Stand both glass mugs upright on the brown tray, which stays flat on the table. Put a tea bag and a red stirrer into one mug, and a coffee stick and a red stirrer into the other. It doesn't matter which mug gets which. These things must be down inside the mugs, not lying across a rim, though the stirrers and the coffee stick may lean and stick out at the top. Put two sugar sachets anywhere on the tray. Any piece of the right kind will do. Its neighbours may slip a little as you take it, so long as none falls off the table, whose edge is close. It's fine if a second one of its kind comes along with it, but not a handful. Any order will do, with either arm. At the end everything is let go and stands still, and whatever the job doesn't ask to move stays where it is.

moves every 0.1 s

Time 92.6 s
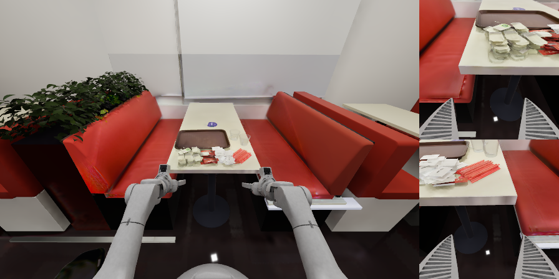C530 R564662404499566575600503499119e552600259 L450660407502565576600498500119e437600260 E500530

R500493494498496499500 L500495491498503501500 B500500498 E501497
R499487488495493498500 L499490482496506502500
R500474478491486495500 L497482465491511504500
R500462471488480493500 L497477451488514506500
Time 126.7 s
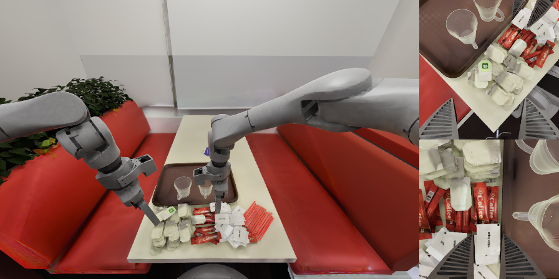C531 R504651362500600500492500600047e566531326 L442627338515598514571499429119e377519276 E500530

R500500501500500500493
R500500500500500500493
R500500499500500500493
R500500499499500500493
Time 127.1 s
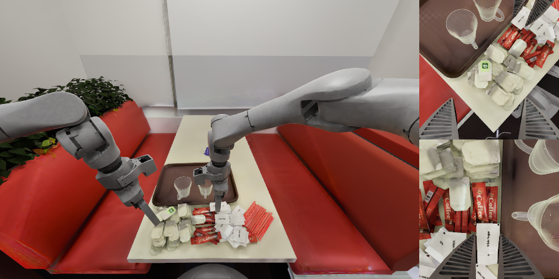C531 R504652362500600500492500600040e566531326 L442627338515598514571499429119e377519276 E500530

R500500500499500500495
R500500500500500500495
R500493499500500500507
R500486500
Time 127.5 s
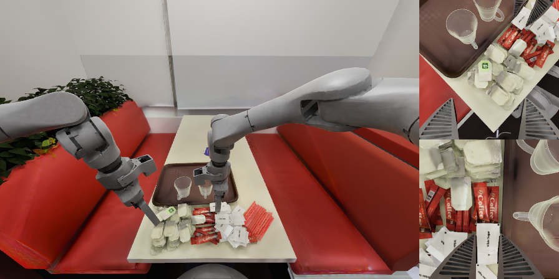C531 R504651362500600500491500600040e566530326 L442627338515598514571499429119e377519276 E500530

R500476501
R500470501
R500475501
R500483501
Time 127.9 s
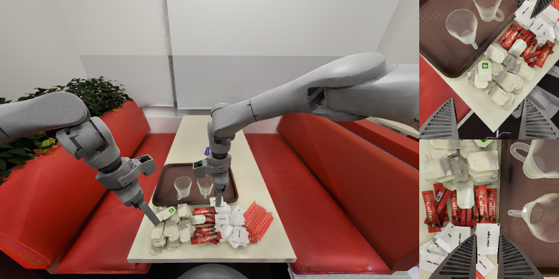C531 R504642362500600500491500600040e567525326 L442627338515598514571499429119e377519276 E500530

R500491500
R499495500
R499497499
R499497499
R499497500
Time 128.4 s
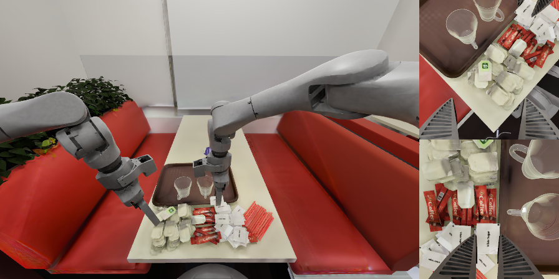C531 R504641362500600500491500600040e567524326 L442627338515598514571499429119e377519276 E500530

R499497500
hold
hold
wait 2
R505503509501502500500
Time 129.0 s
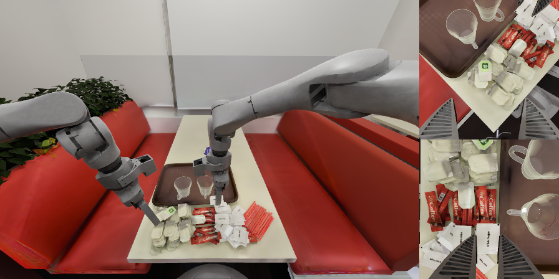C531 R504640363500600500492500600040e567524326 L442627338515598514571499429119e377519276 E500530

R510506519502504500500
R520512536503508500500
R528517550505511500500
R525525544504510500500
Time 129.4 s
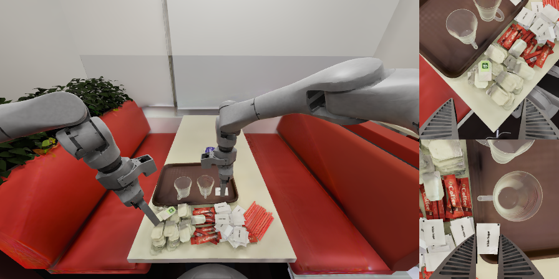C531 R512644379500600505504495600040e568528326 L442627338515598514571499429119e377519276 E500530

R518531532503507500500
R509531513501503500500
R503527502
R501520499
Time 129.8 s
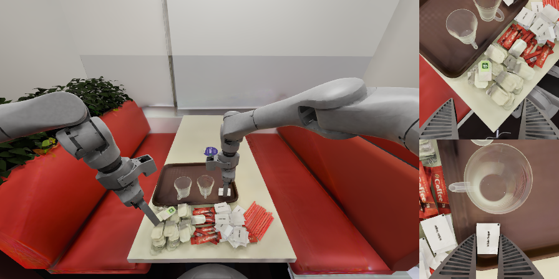C531 R515654384499600506510494599040e567536326 L442627338515598514571499429119e377519276 E500530

R501514500e500513498
R501508500501499500514
R502505497500500500511
R503503500500500499506
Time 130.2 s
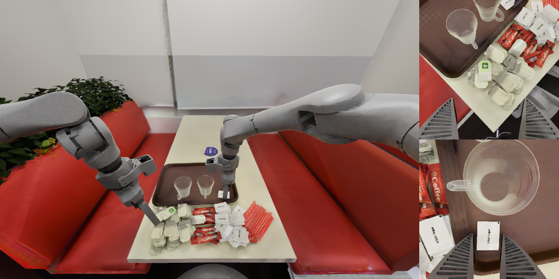C531 R515656384499600507509493599050e567538325 L442627338515598514571499429119e377519276 E500530

R501502501
R501502500
R502503499
R501502499
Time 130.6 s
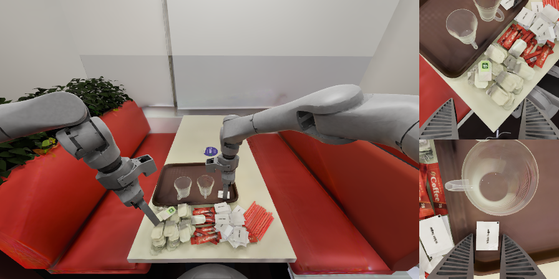C531 R515656384500600507509493599050e566538325 L442627338515598514571499429119e377519276 E500530

hold
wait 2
R501491500
R501481500
R499461496499498500500
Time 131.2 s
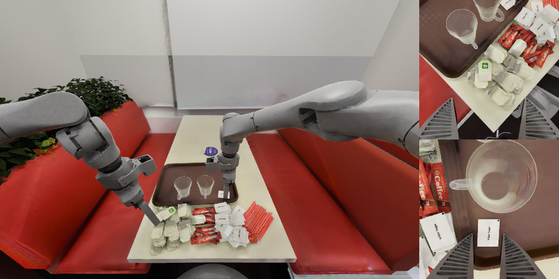C531 R516652383501600506507494600050e568535325 L442627338515598514571499429119e377519276 E500530

R496445490499495501500
R489454468498485500500
R484470447496477500500
R487498454496480500500e510492498
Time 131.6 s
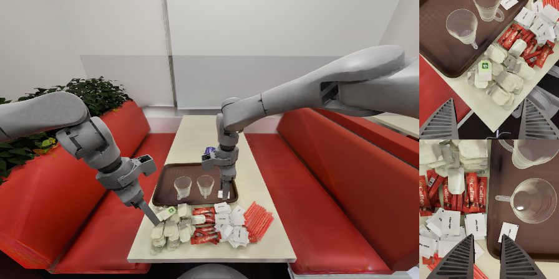C531 R511639368500600502485498599050e572523326 L442627338515598514571499429119e377519276 E500530

R491518471497487500500e504511499
R495523483498494500500
R498518491
R499509498
